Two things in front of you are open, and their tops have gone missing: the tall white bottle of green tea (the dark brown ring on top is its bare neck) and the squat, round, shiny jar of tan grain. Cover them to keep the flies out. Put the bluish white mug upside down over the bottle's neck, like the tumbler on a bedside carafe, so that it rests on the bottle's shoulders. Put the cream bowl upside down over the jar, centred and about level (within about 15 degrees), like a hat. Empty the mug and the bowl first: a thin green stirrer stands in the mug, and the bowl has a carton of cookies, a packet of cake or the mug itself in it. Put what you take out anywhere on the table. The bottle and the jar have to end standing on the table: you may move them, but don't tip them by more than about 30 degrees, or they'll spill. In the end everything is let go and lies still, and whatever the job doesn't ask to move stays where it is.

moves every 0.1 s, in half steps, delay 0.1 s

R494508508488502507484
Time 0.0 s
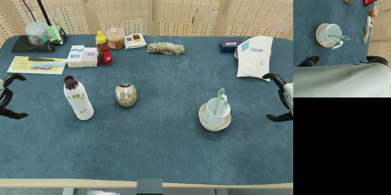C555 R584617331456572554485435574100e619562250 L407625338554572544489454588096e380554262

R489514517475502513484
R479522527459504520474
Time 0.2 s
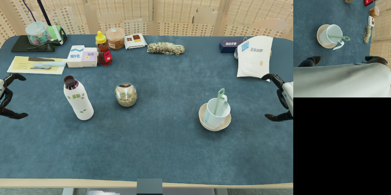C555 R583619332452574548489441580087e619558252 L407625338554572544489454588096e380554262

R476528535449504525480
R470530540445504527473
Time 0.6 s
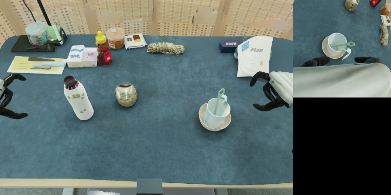C555 R578626340438576520502475597044e617543263 L407625338554572544489454588096e380554262

R470532542441504527500
R474532541443504525500
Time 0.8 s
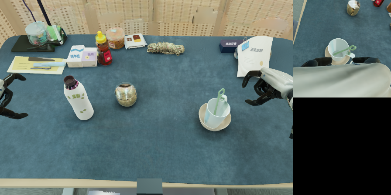C555 R574630344429570506505497600042e614537269 L407625338554572544489454588096e380554262

R476532541445504525500
R478528533451502523500
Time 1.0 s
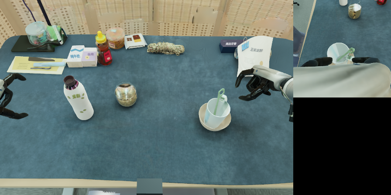C555 R571632348422562494507518598042e612536273 L407625338554572544489454588096e380554262

R481528527457500516500
R489522519469502512500
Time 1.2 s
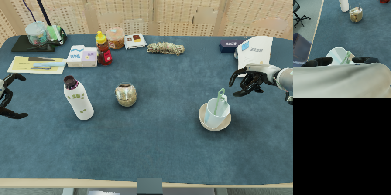C555 R570635351419556485505533594042e612542274 L407625338554572544489454588096e380554262

R489514513479502511500
R492506506488502507500
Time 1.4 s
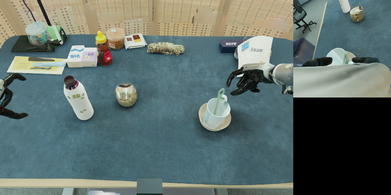C555 R569637353417552481504541591042e613547275 L407625338554572544489454588096e380554262

R496502502496502504500
hold
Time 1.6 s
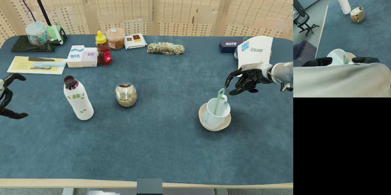C555 R568637353416551480504542591042e612549275 L407625338554572544489454588096e380554262

hold
hold
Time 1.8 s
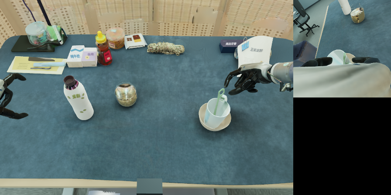C555 R568637353416550480504542591042e612549275 L407625338554572544489454588096e380554262

hold
R484512499
R466524496500500498500
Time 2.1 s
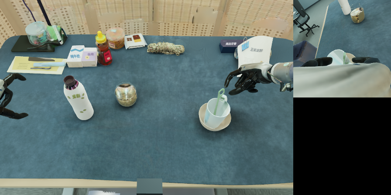C555 R568638353415550482506542590042e612549276 L407625338554572544489454588096e380554262

R459526490
R469520492502494496500
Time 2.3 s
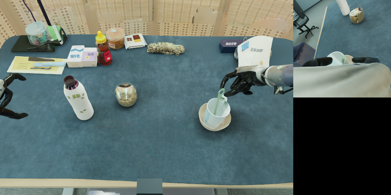C555 R563640352416550481505543590042e610547279 L407625338554572544489454588096e380554262

R486510497502496498462
R494502498502498498462
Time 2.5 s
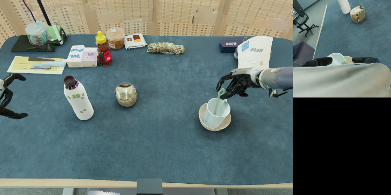C555 R561642352416551480504542591011e609546281 L407625338554572544489454588096e380554262

R498500500500500500493
hold
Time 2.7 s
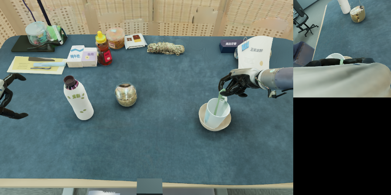C555 R561642352417551480504542591004e608546281 L407625338554572544489454588096e380554262

hold
hold
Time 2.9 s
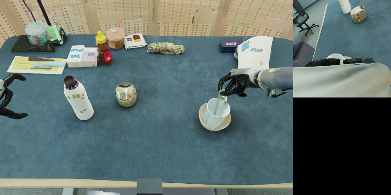C555 R561642352416551480504542591004e608546281 L407625338554572544489454588096e380554262

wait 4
R502476508
R505452516
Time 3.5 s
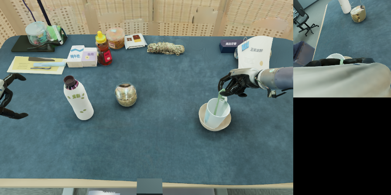C555 R561641352417551480504543590004e609545281 L407625338554572544489454588096e380554262

R508416532
R510396538
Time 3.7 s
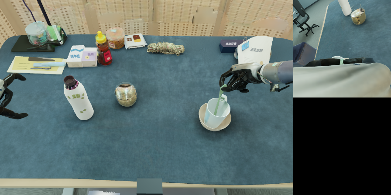C555 R562633354416551480504543590004e609542280 L407625338554572544489454588096e380554262

R506382542506498496500
R502380538508494494500
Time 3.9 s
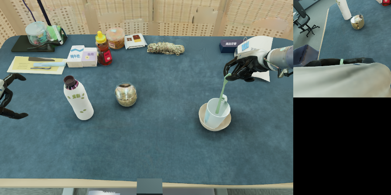C555 R563622358417552480504542591004e608537279 L407625338554572544489454588096e380554262

R487404517521478477500
R474428499532464462500
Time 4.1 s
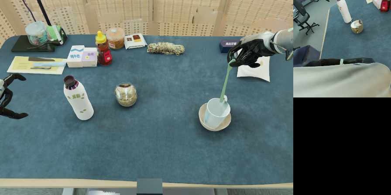C555 R563611361422559479502535594004e607530278 L407625338554572544489454588096e380554262

R463466482538456454500
R469488486534458458500
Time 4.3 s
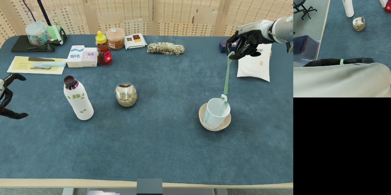C555 R559607360434572478494523597004e602521278 L407625338554572544489454588096e380554262

R479504475520468469500
R493500490511488485500
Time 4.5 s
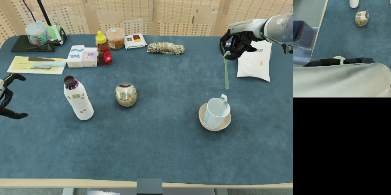C555 R556607358445580476484518597004e600517278 L407625338554572544489454588096e380554262

R487524487525478473500e563580485
R473544481536462458500
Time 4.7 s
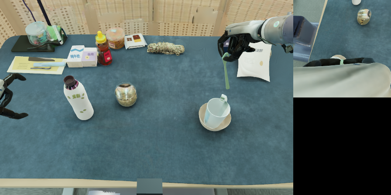C555 R556609357452585478481514597004e603522277 L407625338554572544489454588096e380554262

R455562478544454454500e554648505
R449568481544456458500e536664508
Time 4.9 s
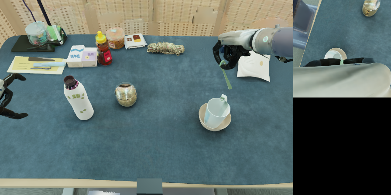C555 R552615354472595485466505594004e609535277 L407625338554572544489454588096e380554262

R453580479536462462500
R457588476532464464500
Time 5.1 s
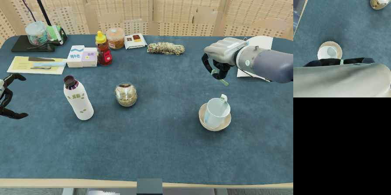C555 R548623353488599496453498588004e611552276 L407625338554572544489454588096e380554262

R458598472530466466500e451798372
R453600475531470472500e398792323
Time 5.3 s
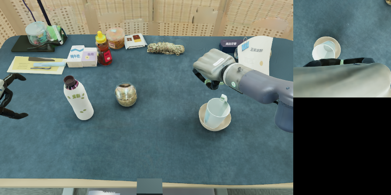C555 R545632350502600504441498581004e609573270 L407625338554572544489454588096e380554262

R451608477534468470500e358736313
R449616479538466466500e355668332
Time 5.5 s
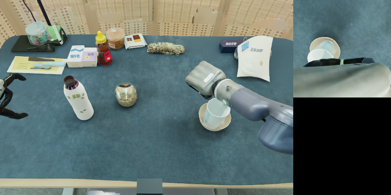C555 R542641348512598513432499573004e601592256 L407625338554572544489454588096e380554262

R449618479538466468500e373606369
R447616477535468472500e407558419
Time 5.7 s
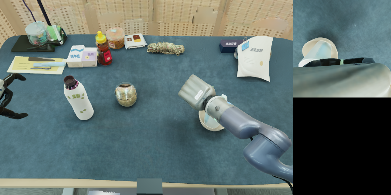C555 R539652346524593529423500564004e591604245 L407625338554572544489454588096e380554262

R459592480521478485500e446528467
R475570487513486489500
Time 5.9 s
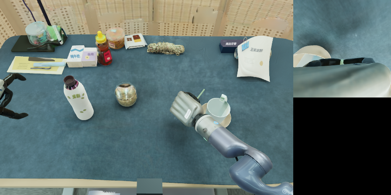C555 R535663344528588538418501557004e584608239 L407625338554572544489454588096e380554262

R488544497508494496500
R492534496
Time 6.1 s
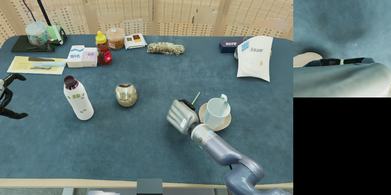C555 R534668344529586541416501555004e582609239 L407625338554572544489454588096e380554262

R496514500
R496504502
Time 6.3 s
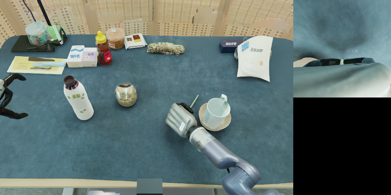C555 R534670343528586541416501555004e581609239 L407625338554572544489454588096e380554262

R496496502
hold
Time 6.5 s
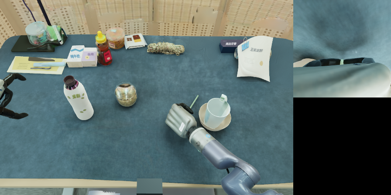C555 R533670343528586542416501555004e580609239 L407625338554572544489454588096e380554262

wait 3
R500498500500500500527
R500500500500500500527
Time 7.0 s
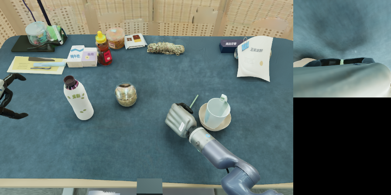C555 R533670344528586542416501555007e580609239 L407625338554572544489454588096e380554262

R500500500500500500515
R500502500500500500505
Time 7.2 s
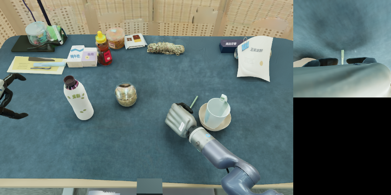C555 R533670344528586542416501555019e580609239 L407625338554572544489454588096e380554262

hold
hold
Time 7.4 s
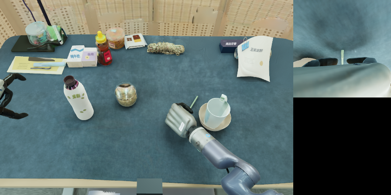C555 R533670344528586542416501555019e580609239 L407625338554572544489454588096e380554262

hold
R500476500500500500508
R500452500500500500508
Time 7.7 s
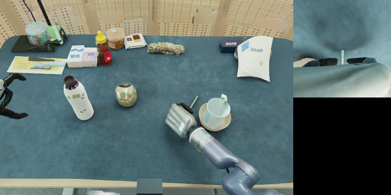C555 R533668344529586542416501555021e581609239 L407625338554572544489454588096e380554262

R515426485492502506540
R530416470485502511540
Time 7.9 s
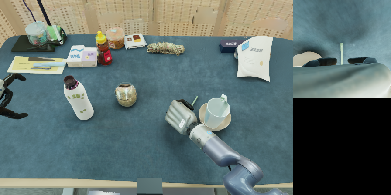C555 R534661343526588540416500555041e586607238 L407625338554572544489454588096e380554262

R552416459479504513540
R566424452473506518536e591428487
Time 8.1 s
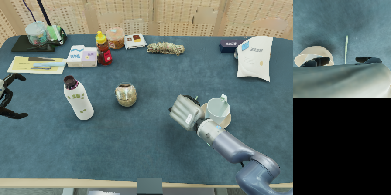C555 R538652339522592533417499556067e594601237 L407625338554572544489454588096e380554262

R579436476469506520525e605400522
R584448497463508526511
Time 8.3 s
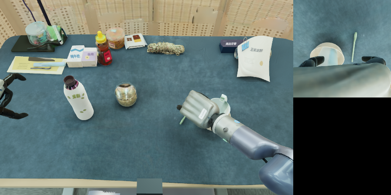C555 R545645335514597521419499558087e605591240 L407625338554572544489454588096e380554262

R581462524471506518505
R570474538477506515500
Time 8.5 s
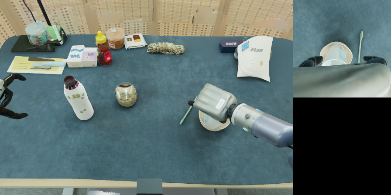C555 R553641337507599510420499560088e614576248 L407625338554572544489454588096e380554262

R550488531483504511500
R542490528488502507500
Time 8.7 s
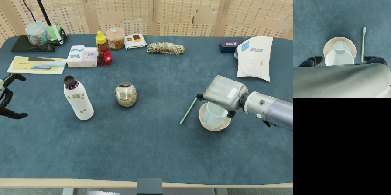C555 R558640341501600503421499562088e618561258 L407625338554572544489454588096e380554262

R519498511494500502500
R512500505
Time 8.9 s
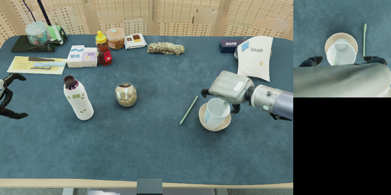C555 R560639342501600501421500561088e618554263 L407625338554572544489454588096e380554262

hold
hold
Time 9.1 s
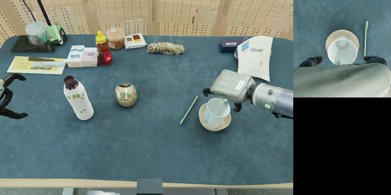C555 R560639342501600501421500561088e617553264 L407625338554572544489454588096e380554262

hold
R500520498
R500538498
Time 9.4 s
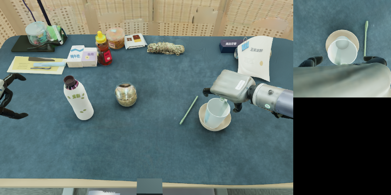C555 R560640342500600501421500562088e617555264 L407625338554572544489454588096e380554262

R502548496
R502546498
